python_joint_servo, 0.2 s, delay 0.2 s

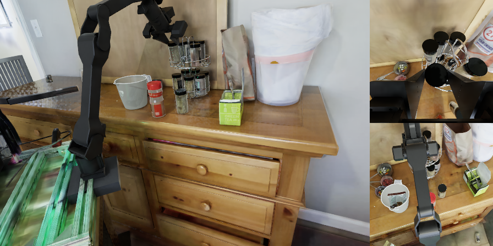R joints 40 113 130 -66 0 0, 381 317 242, 51 42 -75, 63 -77 0, 40. Camera 134 -593 347, 25 85 -46, 94 -32 -9
arm.servo_j([0.695, 1.969, 2.273, -1.155, 0.004, 0.008])
arm.gripper.move(0.040)

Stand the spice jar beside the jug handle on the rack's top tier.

arm.servo_j([0.695, 1.997, 2.298, -1.177, 0.000, 0.011])
arm.gripper.move(0.034)
